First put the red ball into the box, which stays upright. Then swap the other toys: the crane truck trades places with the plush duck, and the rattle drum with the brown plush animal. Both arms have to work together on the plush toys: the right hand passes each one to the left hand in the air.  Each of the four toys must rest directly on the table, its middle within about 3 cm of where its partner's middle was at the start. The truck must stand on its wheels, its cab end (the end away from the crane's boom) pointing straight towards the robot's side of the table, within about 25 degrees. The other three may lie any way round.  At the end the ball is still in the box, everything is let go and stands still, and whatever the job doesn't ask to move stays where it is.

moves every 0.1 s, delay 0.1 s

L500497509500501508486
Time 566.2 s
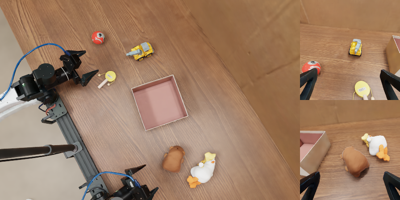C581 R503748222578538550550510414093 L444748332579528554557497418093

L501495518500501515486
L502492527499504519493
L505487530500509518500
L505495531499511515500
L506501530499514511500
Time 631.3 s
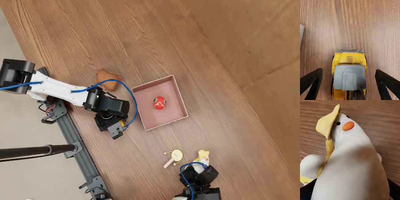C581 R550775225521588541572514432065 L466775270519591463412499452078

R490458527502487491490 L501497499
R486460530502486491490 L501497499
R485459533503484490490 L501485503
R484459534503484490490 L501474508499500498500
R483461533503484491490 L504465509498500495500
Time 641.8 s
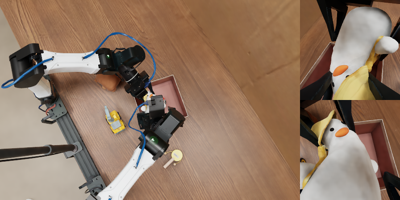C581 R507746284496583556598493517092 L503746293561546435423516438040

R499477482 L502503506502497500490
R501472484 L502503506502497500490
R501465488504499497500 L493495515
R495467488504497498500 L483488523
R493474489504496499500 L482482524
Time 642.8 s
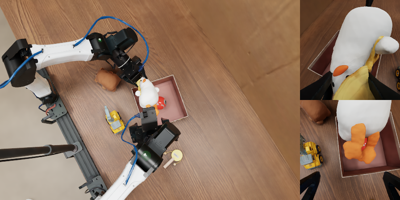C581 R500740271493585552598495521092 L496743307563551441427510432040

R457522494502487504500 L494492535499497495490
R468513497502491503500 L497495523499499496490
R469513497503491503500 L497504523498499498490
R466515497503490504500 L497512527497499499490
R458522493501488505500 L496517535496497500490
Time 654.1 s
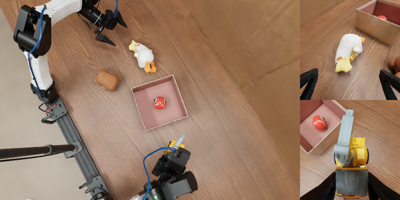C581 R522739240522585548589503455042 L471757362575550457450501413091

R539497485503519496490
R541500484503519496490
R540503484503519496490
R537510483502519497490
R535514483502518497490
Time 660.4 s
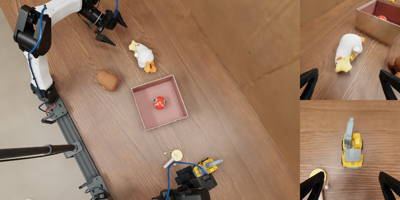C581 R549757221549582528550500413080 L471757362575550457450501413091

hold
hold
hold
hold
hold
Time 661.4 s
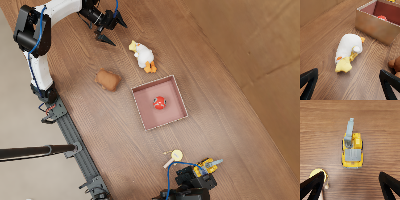C581 R549757221549582528550500413080 L471757362575550457450501413091

done
